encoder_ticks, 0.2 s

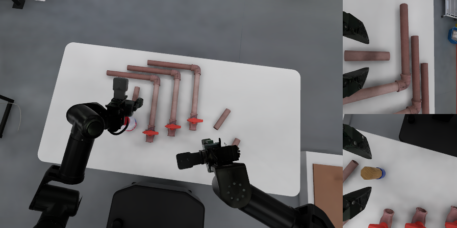R joints -55 -50 72 -123 30 50 91, 386 -182 117, 0 0 -100, 95 30 0, 62. L joints -36 12 -15 -82 55 73 41, 598 167 56, 53 -2 -85, -3 -100 1, 53. Camera 358 -42 964, 20 3 -98, 14 -99 0
1425,1481,2873,650,2394,2620,3087,62,1643,2187,1877,1112,2671,2878,2511,53

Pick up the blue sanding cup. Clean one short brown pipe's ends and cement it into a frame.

1431,1478,2873,656,2391,2614,3076,62,1632,2185,1869,1133,2666,2872,2507,53
